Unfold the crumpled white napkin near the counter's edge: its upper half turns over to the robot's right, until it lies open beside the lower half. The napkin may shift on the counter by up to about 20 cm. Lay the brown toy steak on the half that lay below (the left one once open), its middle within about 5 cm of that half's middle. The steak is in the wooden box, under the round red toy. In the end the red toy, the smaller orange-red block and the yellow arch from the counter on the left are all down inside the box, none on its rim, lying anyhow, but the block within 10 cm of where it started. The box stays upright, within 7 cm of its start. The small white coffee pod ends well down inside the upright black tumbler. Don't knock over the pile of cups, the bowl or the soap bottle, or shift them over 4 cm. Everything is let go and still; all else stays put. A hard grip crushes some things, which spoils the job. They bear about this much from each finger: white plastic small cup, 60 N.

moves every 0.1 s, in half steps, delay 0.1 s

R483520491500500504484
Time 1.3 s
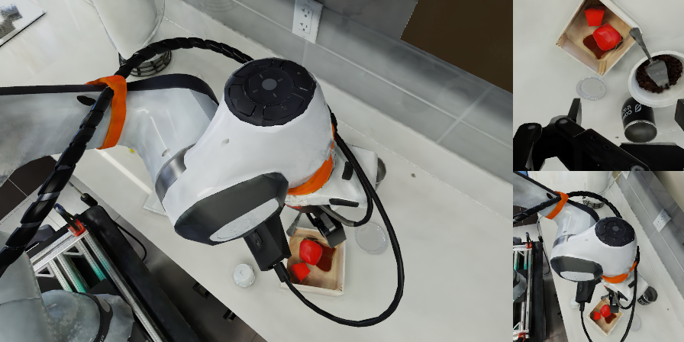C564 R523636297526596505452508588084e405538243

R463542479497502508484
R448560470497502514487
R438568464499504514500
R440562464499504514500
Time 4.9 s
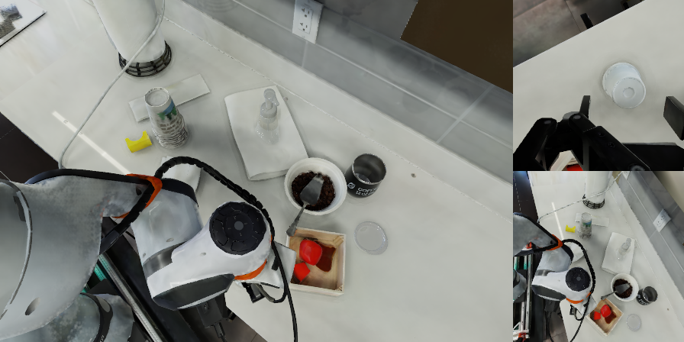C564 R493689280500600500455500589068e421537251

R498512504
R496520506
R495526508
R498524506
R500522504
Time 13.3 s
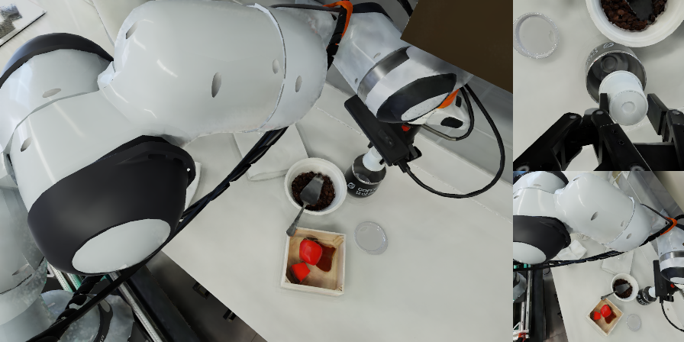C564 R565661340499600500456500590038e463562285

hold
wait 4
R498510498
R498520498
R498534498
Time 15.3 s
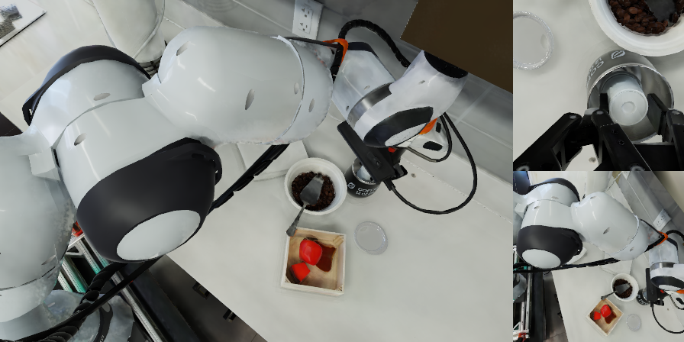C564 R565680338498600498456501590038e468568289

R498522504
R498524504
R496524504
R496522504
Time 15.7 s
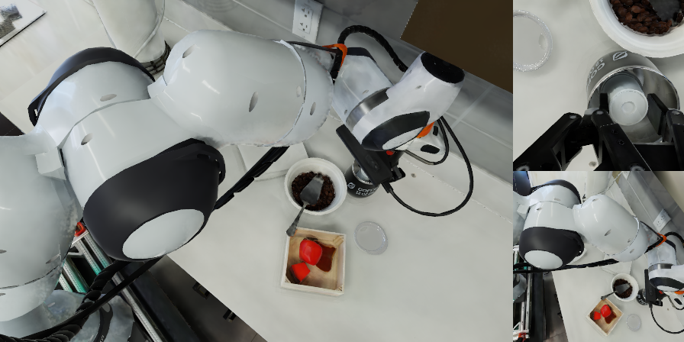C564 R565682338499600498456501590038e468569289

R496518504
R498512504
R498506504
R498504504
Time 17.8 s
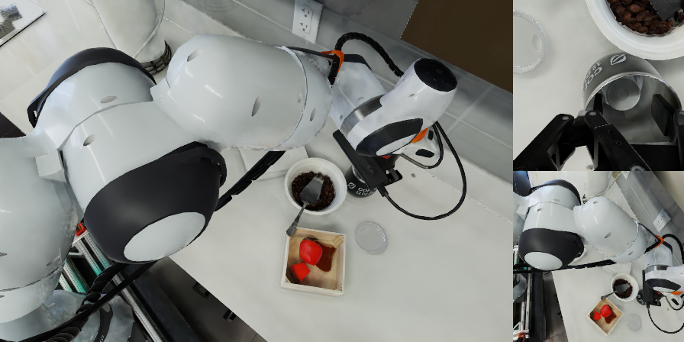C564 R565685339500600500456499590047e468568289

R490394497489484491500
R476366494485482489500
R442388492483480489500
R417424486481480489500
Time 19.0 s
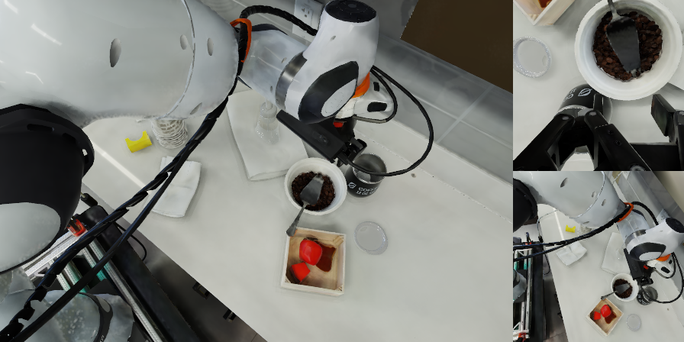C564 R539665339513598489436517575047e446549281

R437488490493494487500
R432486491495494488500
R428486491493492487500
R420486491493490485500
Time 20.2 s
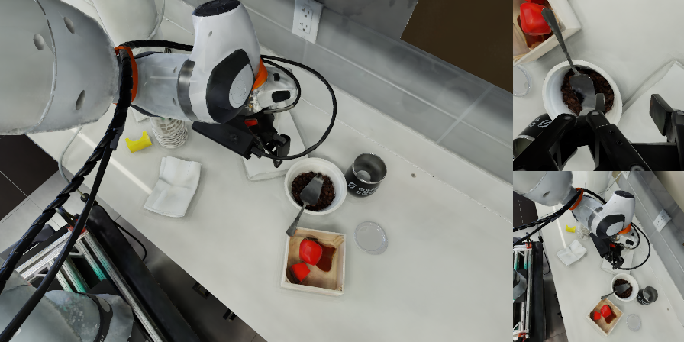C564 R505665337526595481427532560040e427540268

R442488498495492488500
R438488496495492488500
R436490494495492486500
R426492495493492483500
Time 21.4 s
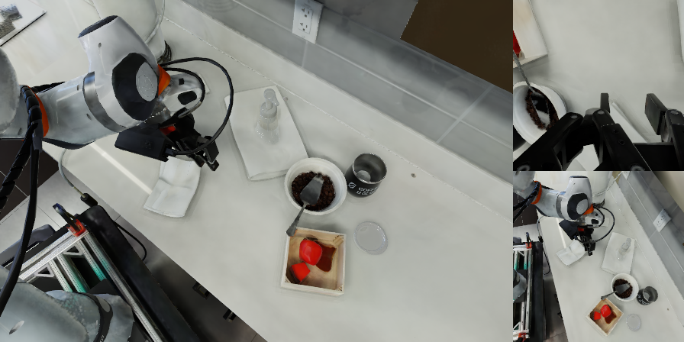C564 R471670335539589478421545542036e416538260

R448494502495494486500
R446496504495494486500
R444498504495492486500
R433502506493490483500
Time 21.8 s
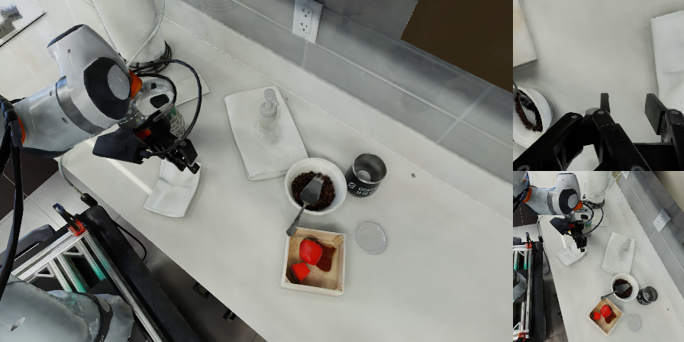C564 R460673334543587477421549537036e414538260

R449498509495492486500
R445502510495492486500
R441506512495492486500
R429512513493490483500
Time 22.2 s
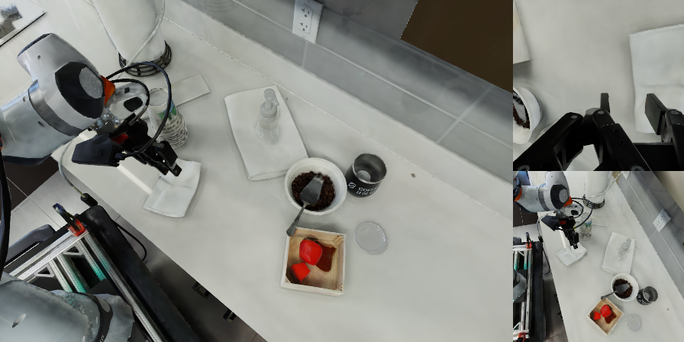C564 R449675333548585477421553530036e412538261

R445510516495494486500
R441512518493490483500
R437516520491484481500
R442512522491484483500
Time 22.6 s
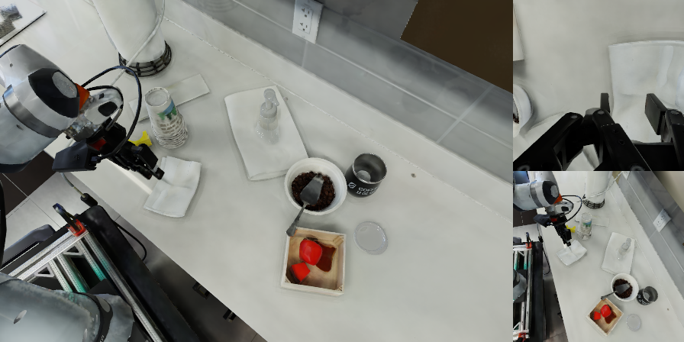C564 R439678332554581477422558523036e411538264

R442528526495490486500
R450538529497496490500
R458544531499500492500
R464544532499502492500
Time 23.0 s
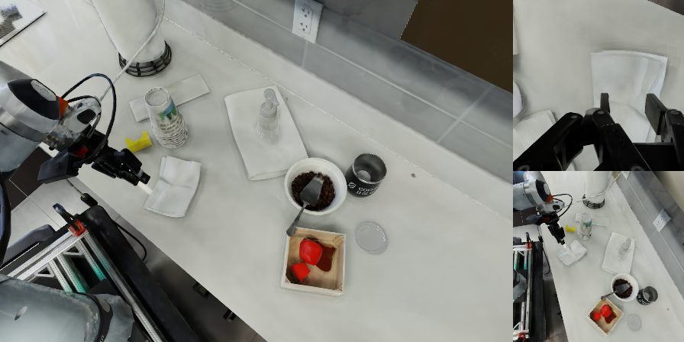C564 R431683330558578479423562515036e410539269

R474532532501502492500
R484528533502502494500
R492524534502502494500
R498522534504502494500
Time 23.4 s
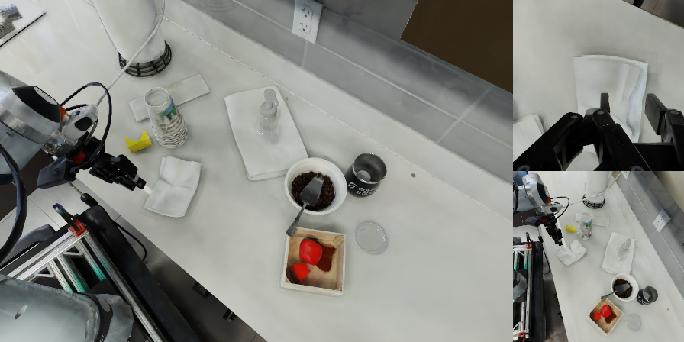C564 R427688330559578477423562514036e411541277

R498522536504502494500
R498522536504502494500
R498522536504502496500
R498522536504502496500
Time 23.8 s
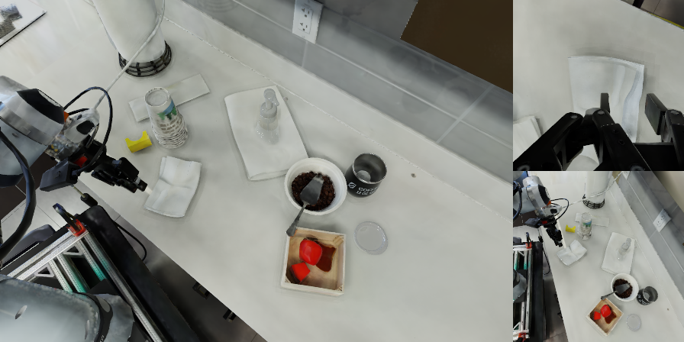C564 R427691330560577477424563514036e412542281

R500522536504502496500
R500516536506502496500
R500512536506502498500
R498508536506502498500
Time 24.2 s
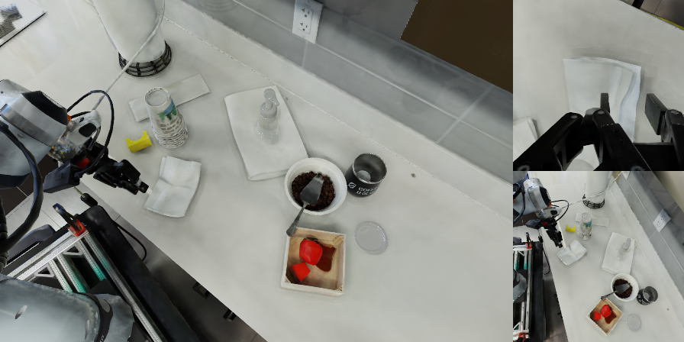C564 R427694330560576476424564514036e413543284

R498504536506502498500
R497504538506502498500
R498504536506502498500
R498506532
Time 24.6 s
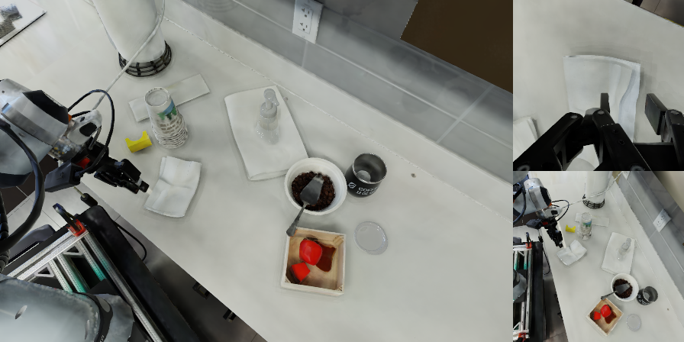C564 R427694331560576477424564515036e413544285

R497506520
R497504510
hold
hold
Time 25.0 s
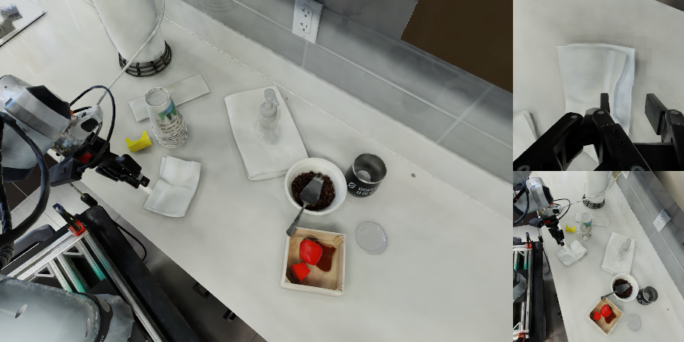C564 R427695335560577478425564516036e413545287

R502494496
R502494496
R502494496
R504494496
R504494496
R504494496
R502494496
R502494496
R502494498
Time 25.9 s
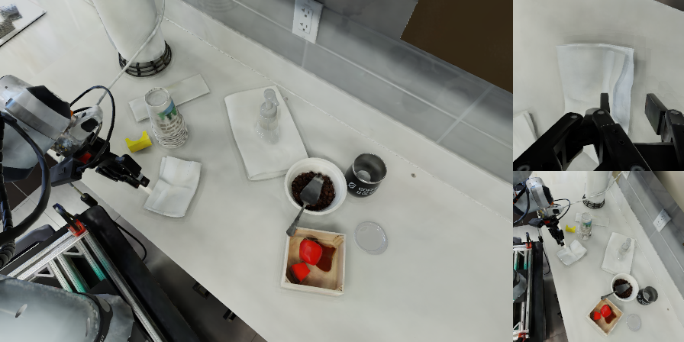C564 R427695334560577477425564516036e413545288

R500496498
R500496498
hold
hold
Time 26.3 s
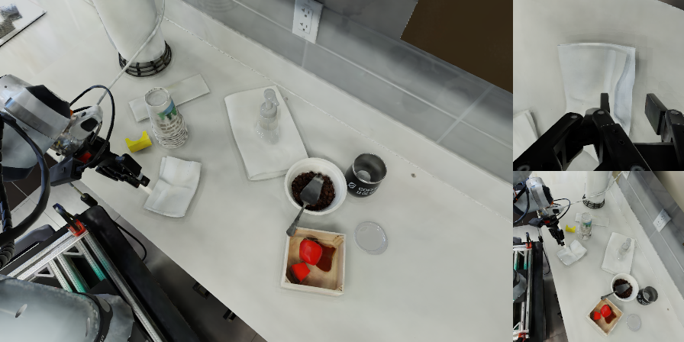C564 R427694335561576478425564516036e413545287

hold
hold
hold
hold
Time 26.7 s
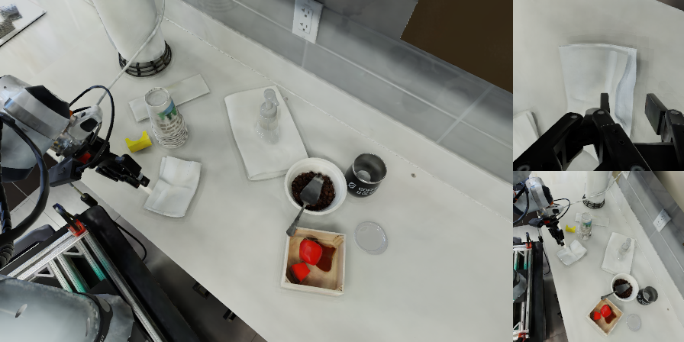C564 R427694334561576478425564516036e413545287

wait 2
R508510501
R520518501500502500500
R530526500
R538532501
R540534497
R534536496502506504500
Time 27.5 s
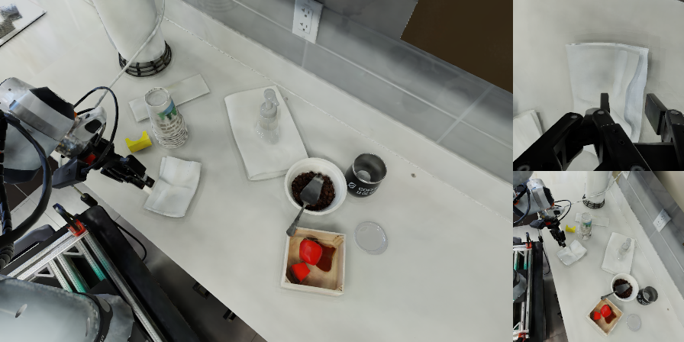C564 R431695334562575478426566515036e414545287

R528534498502506506500
R518530499502504506500
R516528501502504506500
R514526501502502506500
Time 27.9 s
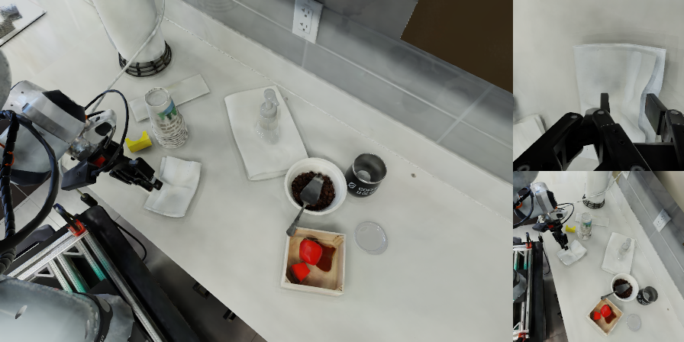C564 R436696333562575477427566516036e415545288

R516526499502502506500
R518524499502502506500
R518524499502502506500
R512522501502502506500
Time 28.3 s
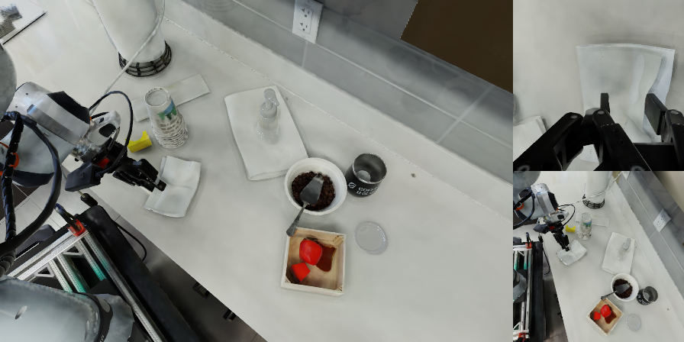C564 R438696332563574477427566516036e416545288

R508522503502502506500
R504522502502502506464
R502522504502502506464
R502522504502502506468
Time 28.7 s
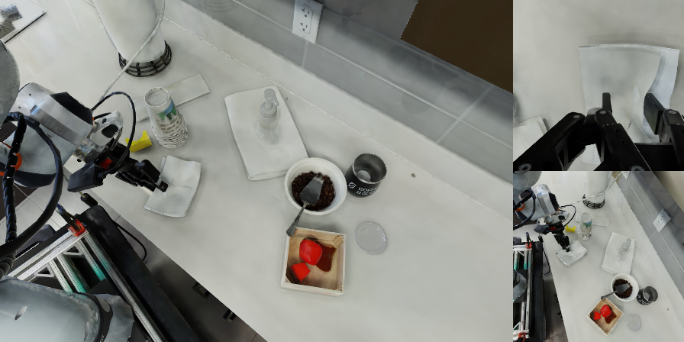C564 R439696332563574477427566516028e416545288

R502522504502502506477
R502520502502502506486
R502516500
R500510500
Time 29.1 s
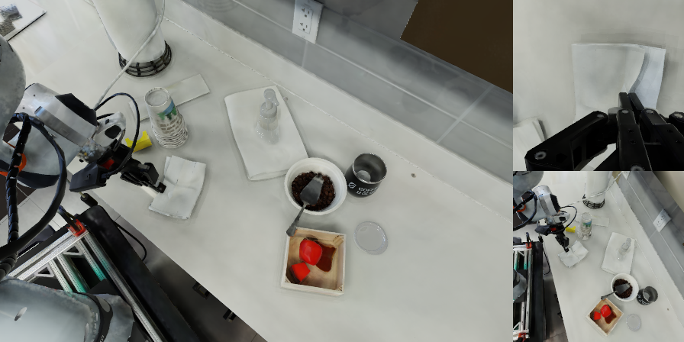C564 R439698332561576477425564517001e417546289

R498504500
hold
hold
hold
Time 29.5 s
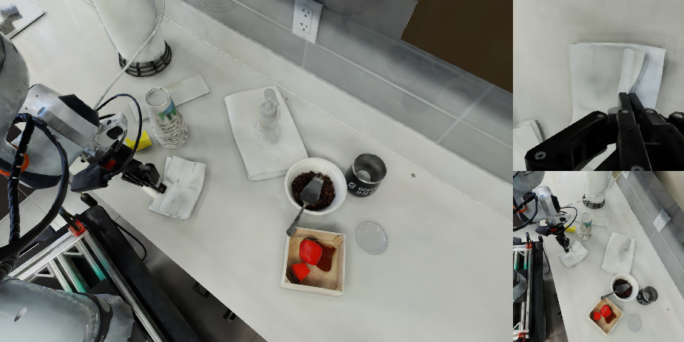C564 R439699332560577477425564517001e417546289

hold
hold
hold
hold
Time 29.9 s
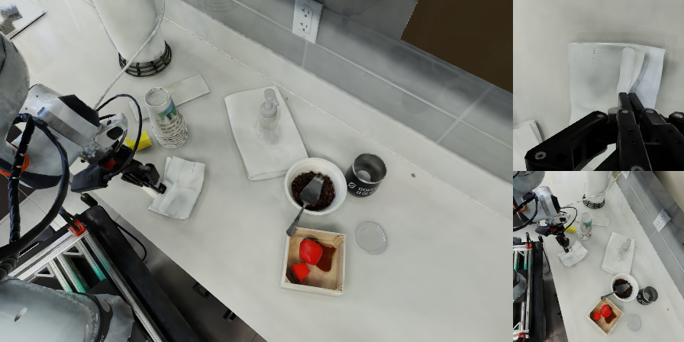C564 R439699332560577477425564517001e418546289

hold
hold
R508478499502500506500
R516454497503500514500
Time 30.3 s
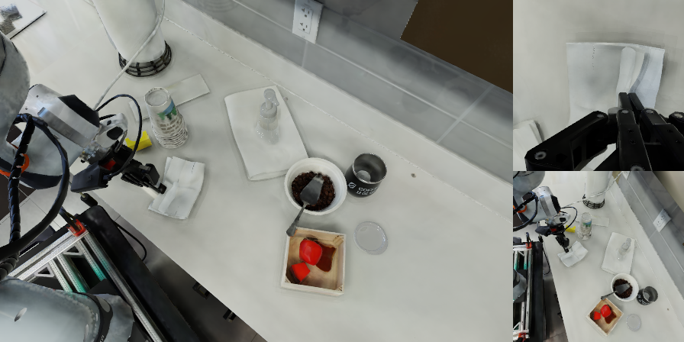C564 R439699332560577477425564517001e418546289

R526438494504500524500
R537422490508498531500
R545416485512496535500
R548416479513496541500
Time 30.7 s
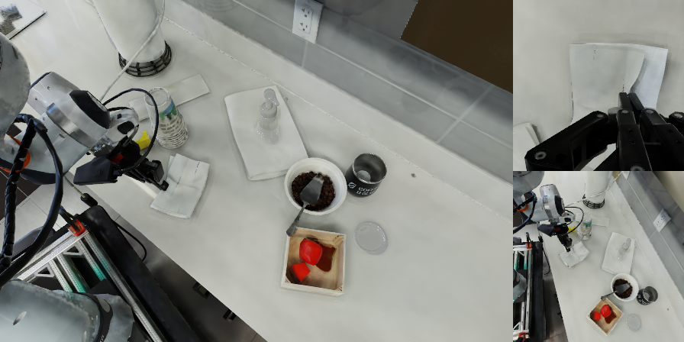C564 R442695333549584477418554520001e418543281

R550424473515496543500
R550430471515494545500
R552442471517494547500
R550452473517494547500
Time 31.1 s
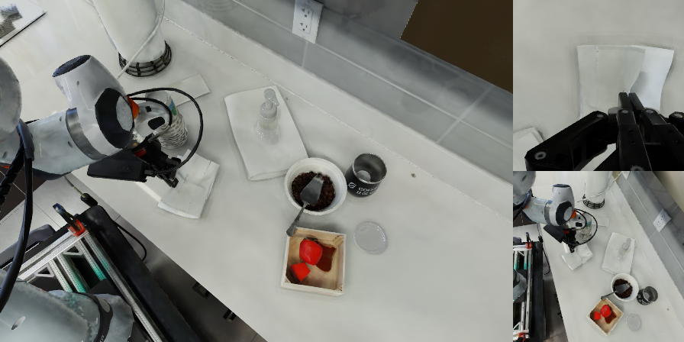C564 R449687332528594482408532524001e417538266

R550462475517494547500
R550470477517494547500
R550480479517492549500
R549484485515492549500
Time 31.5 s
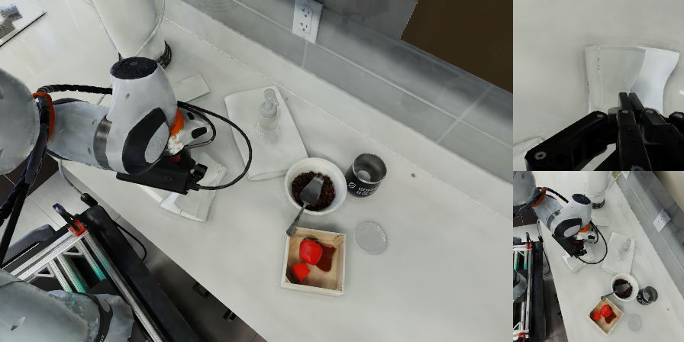C564 R459683328503599489404506526001e419538259

R549490489515492551500
R547498493513492551500
R550510497511492551500
R554518500511492551500
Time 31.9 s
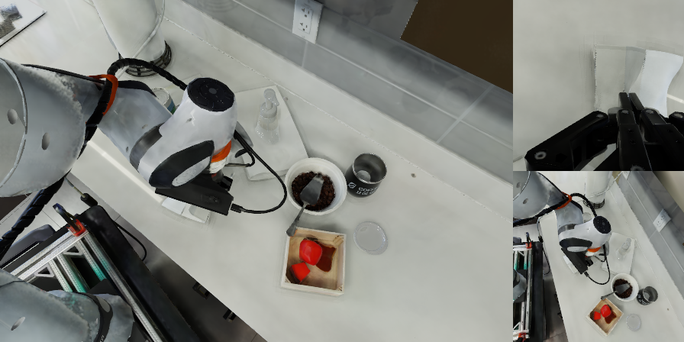C564 R467683324480598498405481525001e425538260

R560530498509492551500
R564540498509492549500
R548536501506492534500
R538546501504492526500
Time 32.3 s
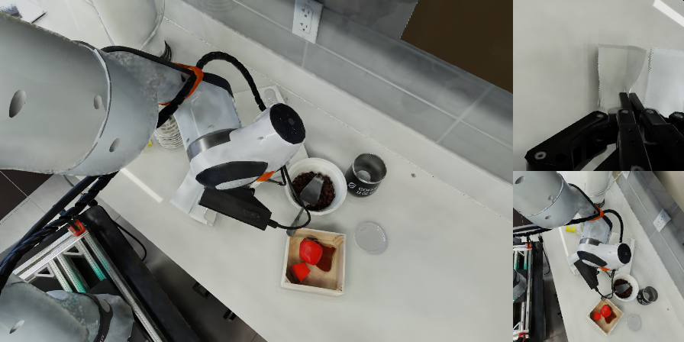C564 R476685323458591503412458524001e433542271

R524552504504492522499
R511552509504492522499
R499542514503492518500
R497534516503492516499
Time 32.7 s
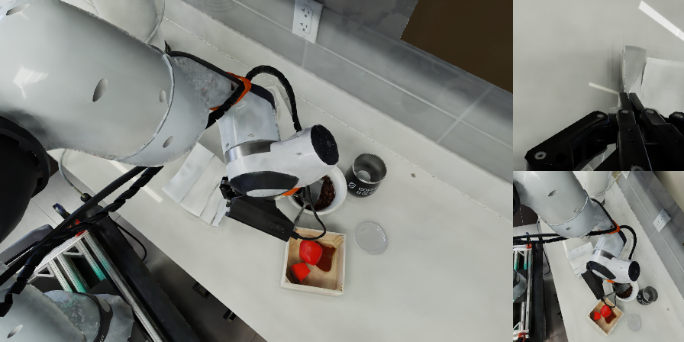C564 R482691320451587504416451523001e441547280

R501518520505494514500
R503506520507496515500
R505502520509498513500
R507504520509498511500
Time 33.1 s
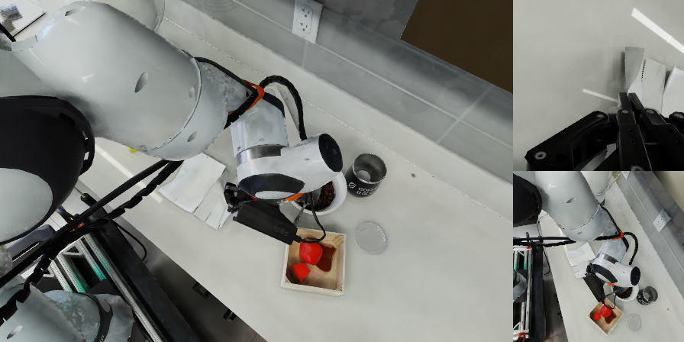C564 R483696319447585502418448522001e445551286

R509506519507498511500
R509508519507498511500
R509506519505498508520
R507504518506498506520
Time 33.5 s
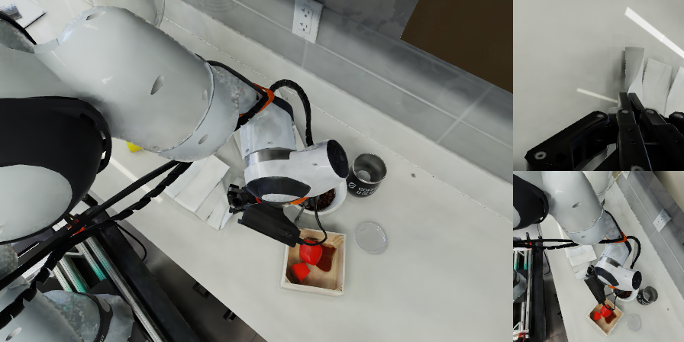C564 R484698319444583503419445521002e447553288

R503500520506496504517
R497494522508496505508
R494488524508496505500
R495486522508498505500
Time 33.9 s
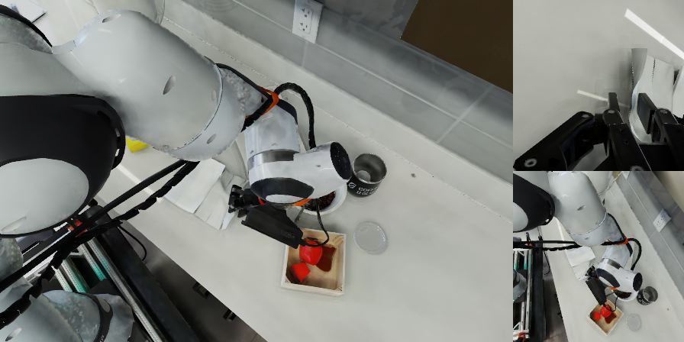C564 R485700319444583502419445521021e449554289

R495486518508498505500
R495488510506498504500
R496492504
R496494502
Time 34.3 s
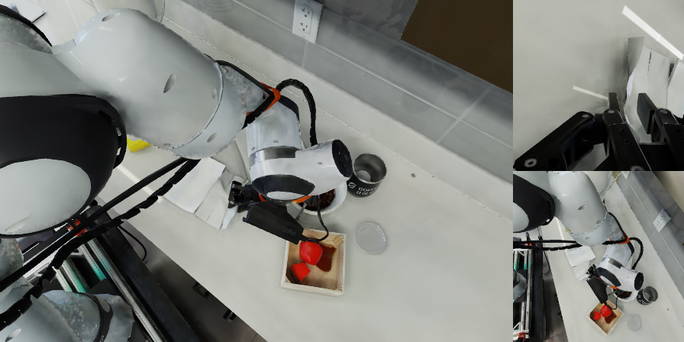C564 R485699322443582504420443519021e449554289

R498496500
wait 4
R506504498497500488500
R514508497494500478500
R524516494491500461500
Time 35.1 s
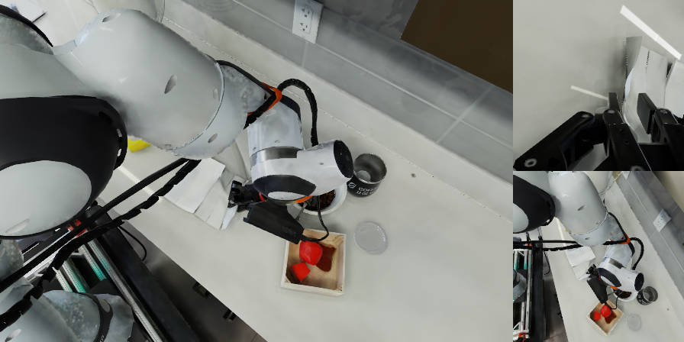C564 R485698322443582505420443518021e449554289

R525520488487500451500
R517516485485500449500
R513510483485502451500
R521502479486508463500
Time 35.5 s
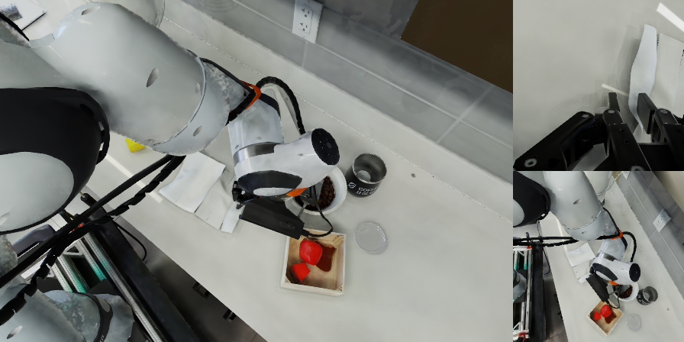C564 R490702322460592501410461520021e446552289

R534498476490516475500
R536484474491522485500
R536474476491526489500
R527444482489534491500
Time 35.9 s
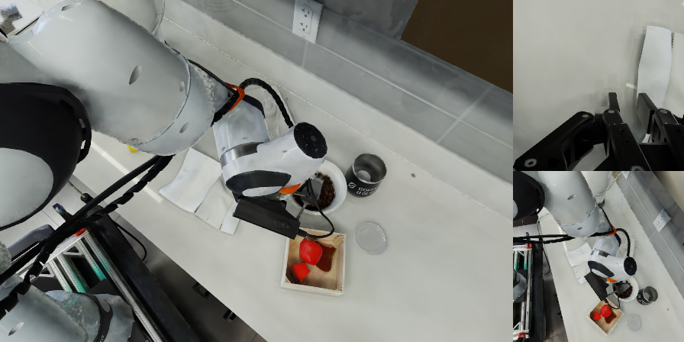C564 R494702321470595499408471528021e443550287

R519418491488542493500
R515392487488548495500
R511376483488550495500
R512388467488552497500
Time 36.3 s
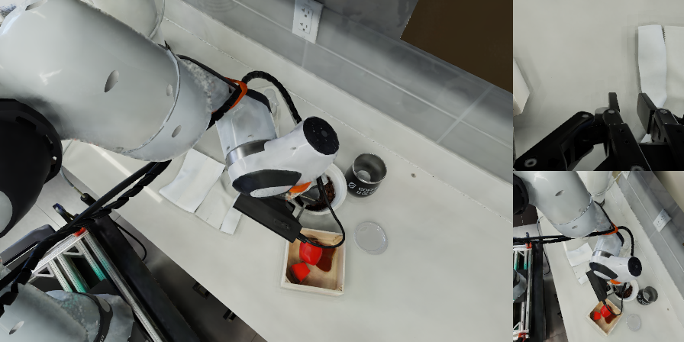C564 R499692319472596500416476548021e440547281

R511406455488552497500
R512434441488552497500
R511456431486552497500
R512468419486552499540
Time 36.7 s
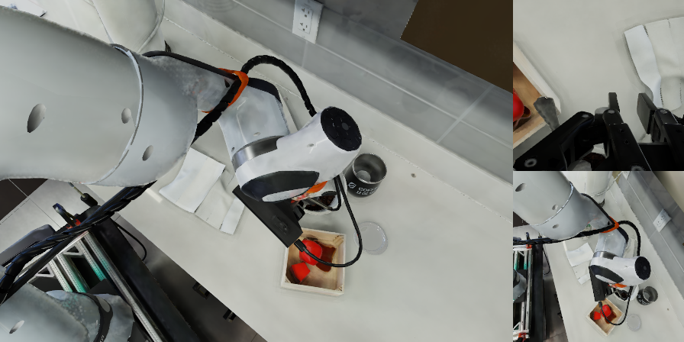C564 R504679313474596502431480569021e436542270

R514470413488552499540
R509476432490538499540
R511474431492538499533
R513472429490540499525
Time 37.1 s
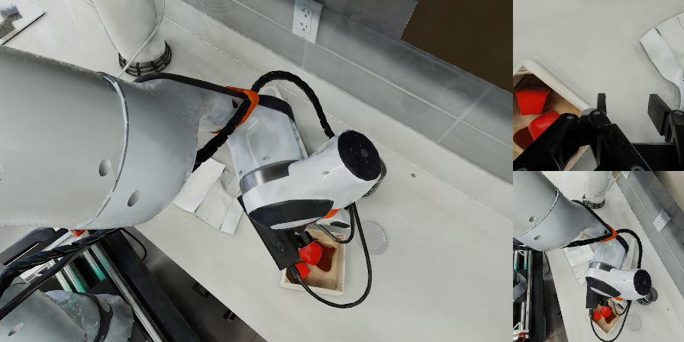C564 R508675302474597503449484585046e435540264

R508478442492532497516
R510476437490536497507
R511474433490542497500
R512476437488548499500
